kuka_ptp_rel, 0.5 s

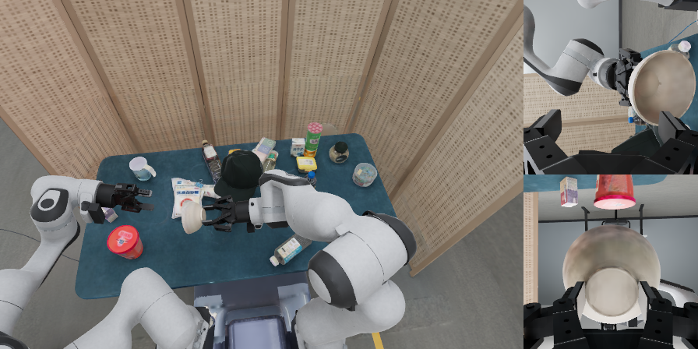R joints 24 -7 8 -153 110 112 -12, 316 161 285, -4 99 -15, -100 -4 2, 46. L joints -43 -69 80 -138 -10 92 143, 315 331 383, -1 -98 -21, 0 21 -98, 85. Camera -159 -26 1237, 57 0 -82, 1 -100 1

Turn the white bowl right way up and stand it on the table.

R: PTP_REL {A1 0.08, A2 0.67, A3 0.02, A4 -0.26, A5 1.83, A6 -1.71, A7 -0.65}
R: GRIP(6.1)
